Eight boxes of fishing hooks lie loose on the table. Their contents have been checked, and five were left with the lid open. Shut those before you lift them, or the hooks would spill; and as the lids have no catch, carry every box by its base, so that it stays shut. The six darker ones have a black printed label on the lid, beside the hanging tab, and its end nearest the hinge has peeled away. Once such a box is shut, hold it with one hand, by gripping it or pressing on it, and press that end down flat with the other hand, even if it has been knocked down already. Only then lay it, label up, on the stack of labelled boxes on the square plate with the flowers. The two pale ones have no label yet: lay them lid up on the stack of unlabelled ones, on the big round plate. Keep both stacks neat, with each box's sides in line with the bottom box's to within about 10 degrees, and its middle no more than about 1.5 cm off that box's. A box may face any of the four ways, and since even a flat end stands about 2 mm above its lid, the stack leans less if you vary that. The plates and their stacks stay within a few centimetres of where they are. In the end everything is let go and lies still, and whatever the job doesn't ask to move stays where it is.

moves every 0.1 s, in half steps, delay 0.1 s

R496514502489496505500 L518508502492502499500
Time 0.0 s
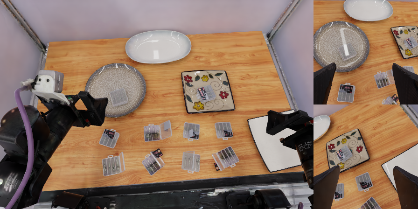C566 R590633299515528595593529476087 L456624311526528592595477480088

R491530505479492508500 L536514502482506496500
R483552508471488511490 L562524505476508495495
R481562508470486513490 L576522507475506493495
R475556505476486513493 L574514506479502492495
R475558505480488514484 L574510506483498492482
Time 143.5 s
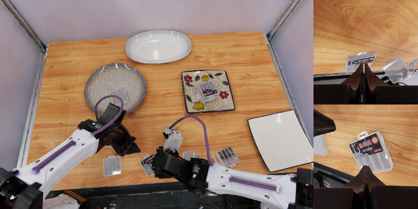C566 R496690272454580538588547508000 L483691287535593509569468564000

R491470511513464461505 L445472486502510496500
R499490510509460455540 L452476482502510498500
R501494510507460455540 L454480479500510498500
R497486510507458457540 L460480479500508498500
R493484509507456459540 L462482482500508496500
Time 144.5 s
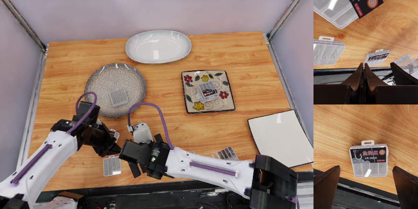C566 R494692275483594528589503545086 L468688285536593509571467563000

R489476507502484496500 L483484488
R485476508502488500500 L481484490
R485474506504490502500 L481484488
R483470506504492504500 L483484488
R479470508503494506500 L485484488
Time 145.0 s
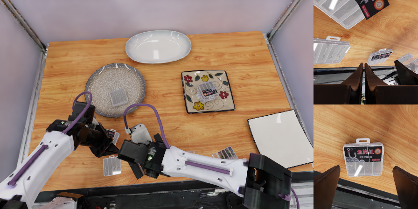C566 R496693275487596527587498550086 L466688284536593509571467562000

R479470508503496506500 L491484489
R481472506503496508500 L495484491
R490484503 L497484492
R500492500 L497484492
R500494500 L497484494
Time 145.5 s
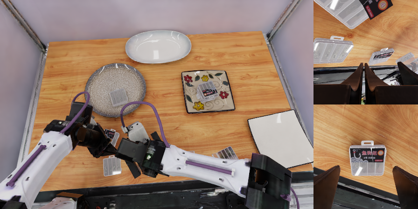C566 R493690276485595528586499552086 L464687284536593508571467562000

R500494500 L499486494
R500494500 L500490496
R500494500 L500496498
R500494500
R500494500
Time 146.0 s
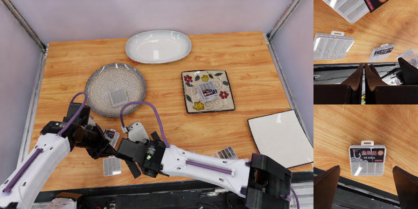C566 R493690276485595528585499552086 L464686283538592508572465561000

R500494500 L500500504
R500494500 L502500504
L502500504
L500500504
R500504498 L500500504
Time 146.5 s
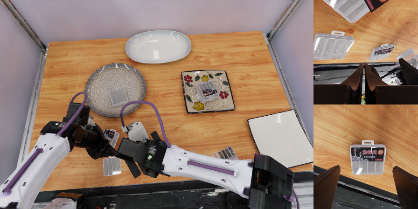C566 R493689276483595528585499552086 L464686283538592508572465561000

R500506498
L500500504
hold
L502500504
hold
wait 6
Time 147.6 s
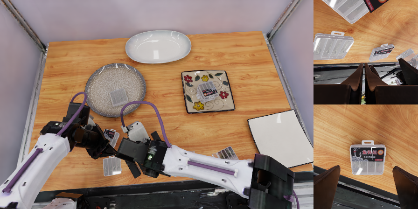C566 R493689276483594528585500552086 L464686283538592509572465560000

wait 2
R502510498
R506518497
R508526497
R508530497
R502526498
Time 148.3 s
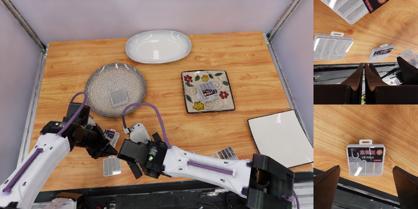C566 R495692275485595528585499552086 L464686283538592509571465561000

R498522500
R496514502
R494514501
R494516501
R496516500
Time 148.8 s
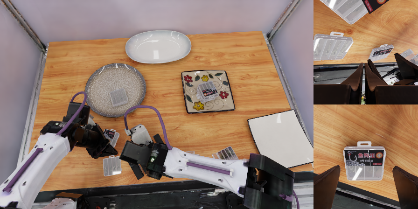C566 R495695275483595528585500552086 L464686283538592509571465561000

R498520500
R500522500
R500524498
R500524498
R500522500
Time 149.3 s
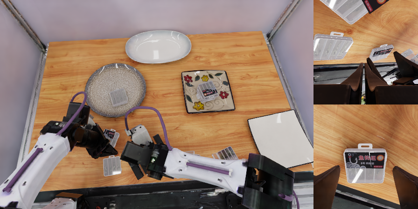C566 R495696275482594528585501552086 L464686283538592509571465561000

R500520498
R502520498
R504520498499500494500
R504520498499500494500
R504518498
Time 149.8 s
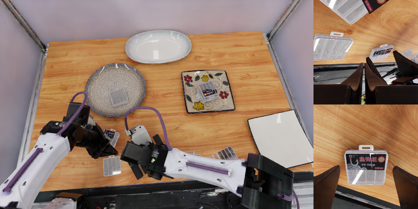C566 R495697275482594528585501552086 L464686283538592509571465561000

R502510498
hold
hold
R500500500500500500464 L493498507500512504500
R500500500500500500464 L488498515499524506500
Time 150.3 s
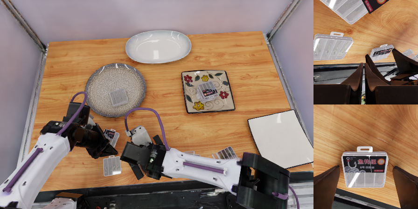C566 R495699275484595528585499552082 L464686283538592509571465561000

R500500500500500500473 L477496528499538510500
R500502500500500500486 L466496530497548510500
R500498502500500500486 L456496529497550510500
R498496502500500502486 L450498529495548509500
R494476503502500504490 L451500521495546507500
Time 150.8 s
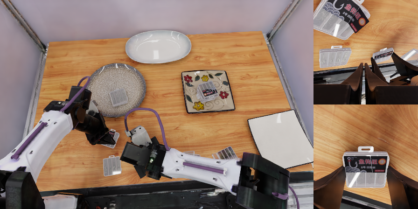C566 R495699275484595528585500552065 L461684293536593503583467546000

R487456505503500508490 L454500515493542507500
R495430511503500508490 L457500509491538505500
R500402518503502508490 L461500508492536503500
R500402520503502510490 L470500495492526503500
R512398536503504510490 L475502491492524501500
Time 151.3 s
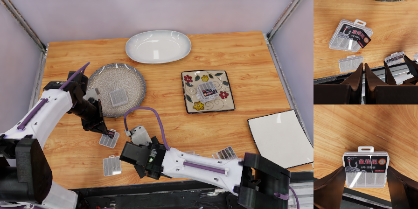C566 R495696275485595527585499552065 L454685302533594496591470527000

R532406554503504510490 L477500487492520501500
R549412568501506506490 L477500493492520501500
R556418575501504506490 L478502497492520501500
R556422573501502506490 L479504494492520501500
R554426573501500508490 L481504494492518501500
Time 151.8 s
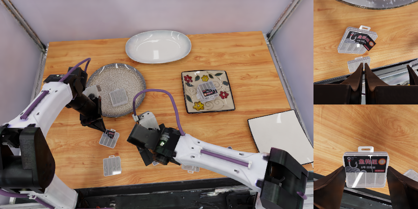C566 R502686285485595528588500547065 L451685304531595492594470518000

R538436553503498508490 L483502488492514501500
R538438555503496508490 L483502488492514501500
R540438557503496508490 L483502488492514501500
R549436568503498508490 L483504490492516501500
R541440561505500511490 L485502488492514501500
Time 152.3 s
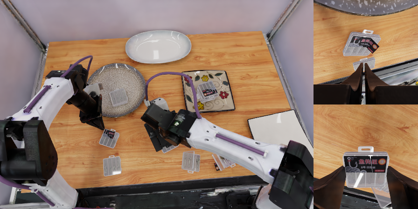C566 R511682295486595527590500545065 L450686306530595490595471511000

R541440561505498511490 L485504486492512499500
R542442559505496511490 L488504484492510499500
R548440570505496509490 L488506484492510499500
R542444559507498509490 L490504485492510499500
R542448559507498509490 L490504485492508499500
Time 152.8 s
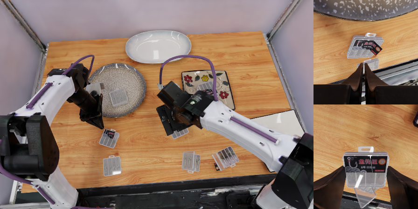C566 R520678307487595527591501541065 L449688307529595488596471506000

R542454557505496507490 L490504485492506499500
R550452570505498509490 L490506485492506501500
R541454561505498507490 L492504483492506501500
R545466560504498504490 L492502483492504499500
R544476557 L492500485494504499500
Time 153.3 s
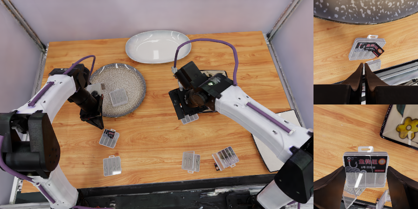C566 R529674319485594529593503538065 L448689307529595486596471505000

R545480560500496502490 L494500485494504499500
R556482571500500502490 L494500485494504499500
R560480573 L494500485494504499500
R544480555 L494500485494502499500
R542482553502496504490 L496500485494502499500
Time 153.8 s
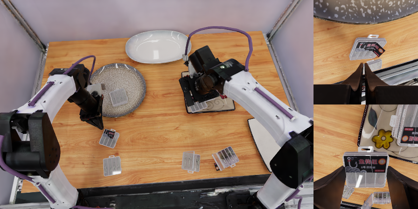C566 R538673330487595529594502535065 L448689307529595486596471503000

R544484551500496504490 L497500490
R544484557500498504490 L499500492
R549484562 L501500494
R546488554502500504490
R539490545
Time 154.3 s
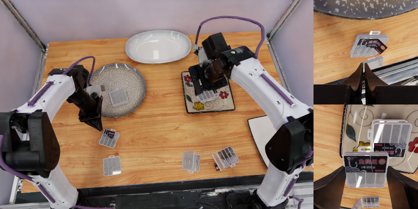C566 R547673341487595529594503533065 L447689305529594483596471503000

R534490540502498504490
R532492540
R526496535502498504490
R523500529
R516496518
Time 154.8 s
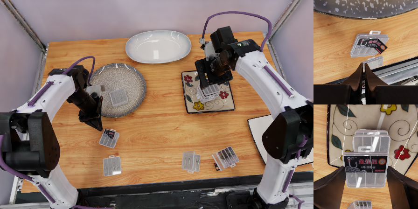C566 R553675348487595528595503531065 L447689305529594483596471503000

R509492513
R505484513504498504490
R503482510506498505490
R503482512506498505490
R503484510504498504490
R503484510504498504490
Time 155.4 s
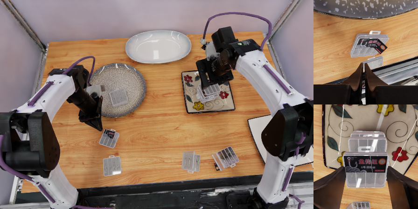C566 R554676349487595527595504532065 L447689305529594483596471503000

R503486508
R502494502
hold
R498506496
R498512498
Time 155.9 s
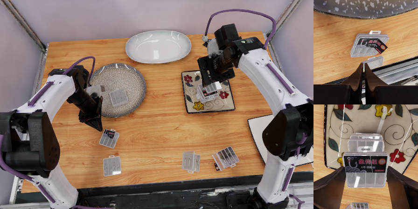C566 R554674350485595529595505532065 L447689305529594483596471503000

R500520498
R500526498
R500528498
R500528498
R500526500
R500524500
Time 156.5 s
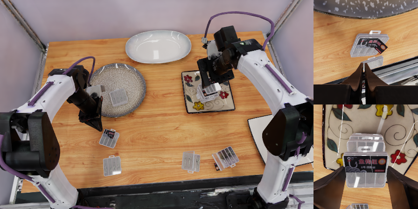C566 R554676350485595528594505532065 L447689305529594483596471503000

R500526500
R498526500
R498526500
R500526498
R500522498
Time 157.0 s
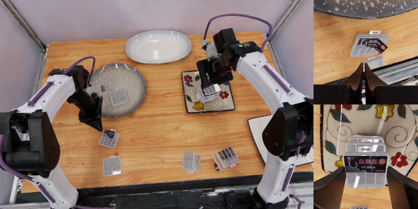C566 R554679350485595528594505532065 L447689305529594483596471503000

R500520498
R500516498
R500516498
R500516496
R500514496
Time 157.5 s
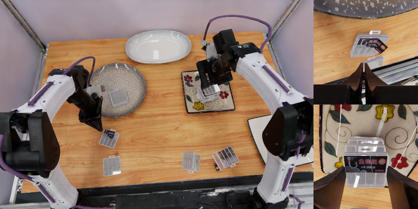C566 R554680350485595529594505532065 L447689305529594483596471503000

R500508498
hold
hold
hold
hold
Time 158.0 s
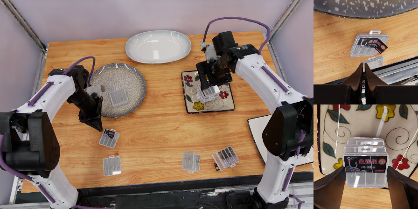C566 R554681350485595529594505532065 L447689305529594483596471503000

hold
R500504498
R500508500
R500510500
R498512502
R498510502502500500523
R498506502502500500523
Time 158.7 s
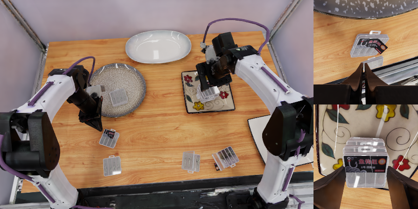C566 R554683350485595528594505532066 L447689305529594483596471503000

R500504500500500500520
hold
R498496502
R498496502
R498496502
R497478506506500501500 L500508500
R497460508510500501500 L502516500
R497434508510500501500 L502522500
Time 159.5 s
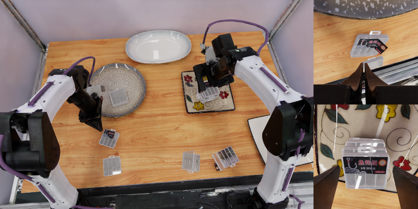C566 R554684350485595528594505532087 L447689305529594483596471503000

R495406507512500501500 L504524500
R478386497514494502500 L504526502
R464382482514488502500 L504526502
R467402470508488501500 L504522502
R448418458508486501493 L502520502
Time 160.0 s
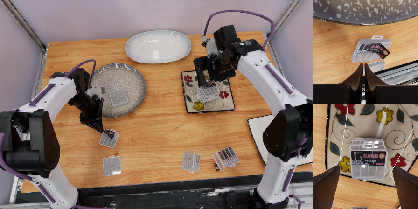C566 R552674351484593532594505534087 L447692305529594484596471503000

R439430453510484501493 L504518500
R430440446512484499495 L504520498
R447448456510488499500 L504518498
R447460456510490499483 L502516496
R448470458510494501483 L502514498
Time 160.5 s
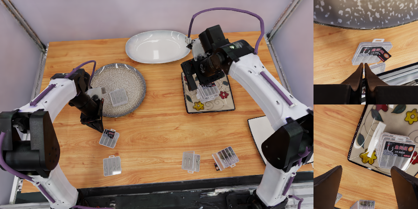C566 R539666343479592533588504546078 L447693305529595485596471503000

R441478451510494499488 L502514496
R450474464512496501500 L502514496
R440470465514494504483 L502514496
R439470469516496504483 L502514496
R434476462516494504487 L502512496
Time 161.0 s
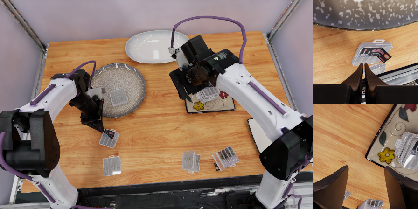C566 R528667335477592532584503554054 L447694305529595485596471504000

R449476472516498504500 L502506498
R441478467515496506483
R441476471517496506483
R431478466518494504488
R446476476516498504500
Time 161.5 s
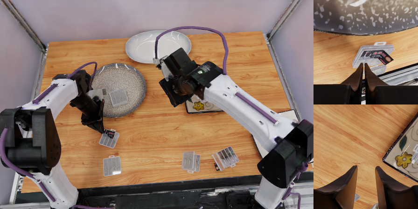C566 R516669327475591533580500560031 L448695305529594483596471504000

R439480471515496506483
R441486471515496506483
R433494468516496504487
R448492476514498504500
R439496473514496504491
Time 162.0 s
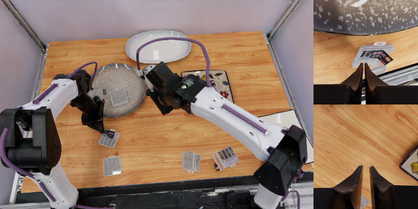C566 R504669320471589536575497566014 L448695305529594483596471504000

R438504475514496504491
R429512472514496502495
R444516481512498501500
R436522475510496499500
R434520478512498501500
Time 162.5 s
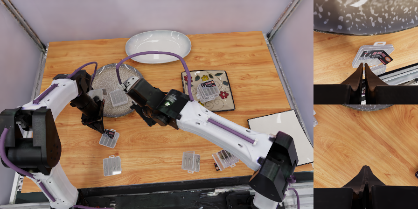C566 R492670312467587538569494572000 L448695305529594483596471504000

R424516475514496502500
R437506487514500504500
R430502482513496506500
R427502484515498506500
R429502486515498506500
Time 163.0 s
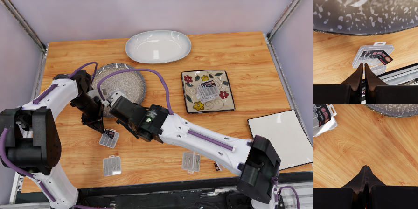C566 R482676305467586538564490577000 L448695305529594483596471504000

R423512483515496506500
R419518473516494504500
R435508485513498506500
R435508486513498506500
R437508489513498506500
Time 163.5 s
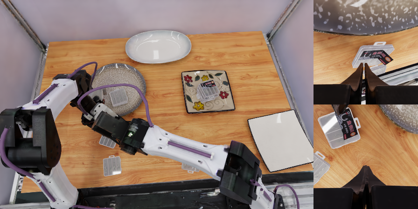C566 R469681299464584540558486581000 L448695305529594483596471504000

R433508490515498506500
R433516490515496506500
R441520485516494504500
R445520488516494504500
R452516498516496504500
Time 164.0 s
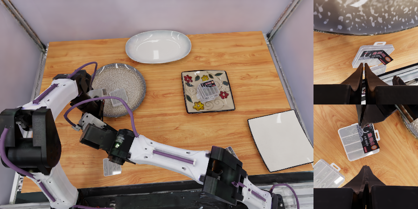C566 R460687294462582542554483583000 L448695305529594483596471504000

R457514507515496506500
R468516512513498506500
R478516514511500505500
R483516510511500505500
R489522509510500503500
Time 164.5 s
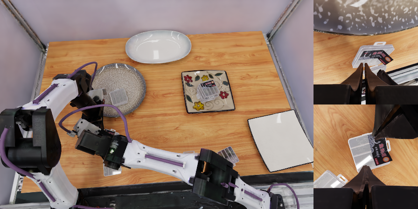C566 R455691294459580544552481583000 L448695305529594483596471504000

R495528506508500499500
R498528504506502499500
R498528504506502499500
R498528504506502499500
R498528504506502499500
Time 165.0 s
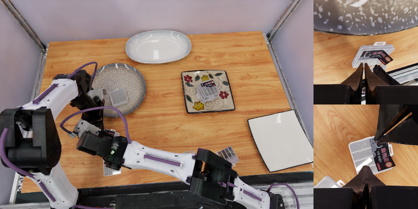C566 R454694294458579544552481583000 L448695305529594483596471504000

R498528504506502499500
R500526504506502499500
R502524502506502497500
R504524500504502496500
R506524501505500494500
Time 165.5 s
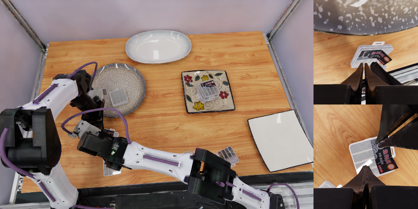C566 R453696295457578545552481583000 L448695305529594483596471504000

R506524501505500494500
R508524499505500494500
R508524499503502492500
R510524497503502492500
R513524495501500492500
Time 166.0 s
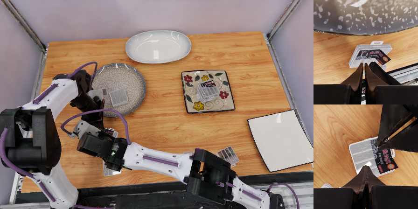C566 R452696295456576547553480582000 L448695305529594483596471504000

R511522495499500492500
R511522495497500494500
R513522495495500493500
R513520495495500493500
R511520495495500493500 L506506501
R511522495495500493500 L510514501
R511522495495500493500 L522514499
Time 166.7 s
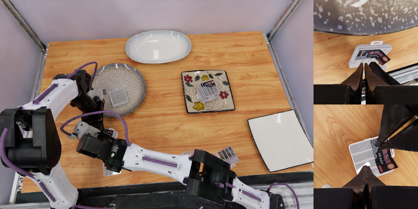C566 R452696295456576548553478582000 L448695305529594483596471504000

R513522495495500493500 L534514498
R511522495495500493500 L543510495
R513522495495500493500 L547506493
R511522495495500493500 L535504492
R511522495495500493500 L531508492
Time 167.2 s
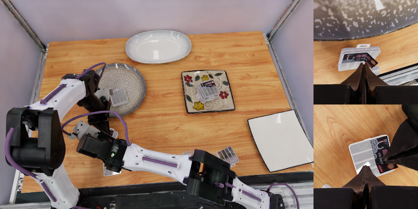C566 R452696295456576548553478582000 L454695304528594483596472501000

R511522495495500493500 L527510493500494498500
R511520495495500493500 L523512493
R511522495495500493500 L519514494
R513522495495500493500 L515518496
R511520495495500493500 L509522495
